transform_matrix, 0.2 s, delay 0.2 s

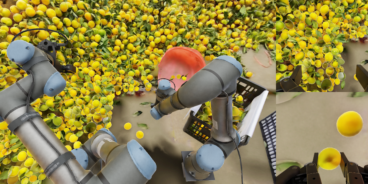R 396 -143 96, -14 3 -99, -14 -99 -1, 36. L 378 376 609, 47 -2 -88, 0 -100 2, 87. Camera -159 30 1239, 55 -2 -84, -3 -100 0
right matrix: 0.980 -0.143 -0.138 0.396 -0.139 -0.990 0.034 -0.143 -0.142 -0.014 -0.990 0.096; gripper: 0.036
left matrix: 0.883 -0.003 0.469 0.378 0.008 -1.000 -0.020 0.376 0.468 0.021 -0.883 0.609; gripper: 0.087

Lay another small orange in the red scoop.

right matrix: 0.969 -0.239 -0.062 0.589 -0.237 -0.971 0.037 -0.231 -0.069 -0.021 -0.997 0.067
